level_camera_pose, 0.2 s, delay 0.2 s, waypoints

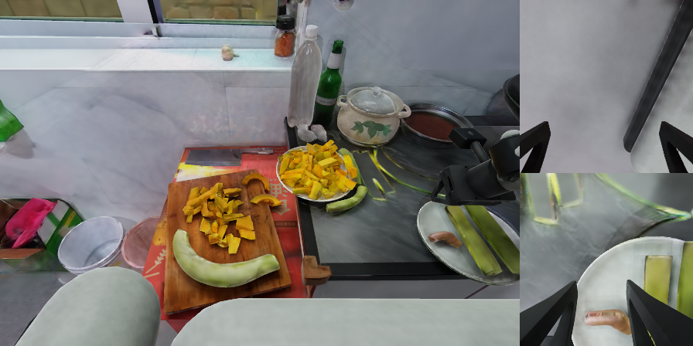R 383 413 335, -4 92 38, 100 4 2, 39. L -319 893 -2, 0 100 0, 97 0 25, 89. Base. Camera 508, 0 71 70, 100 0 0
R596603334496592538600504502039 L420723250500600500597500525089 B500500500

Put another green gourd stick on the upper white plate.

R584604340492593536600507505039 L420723250500600500597499526089
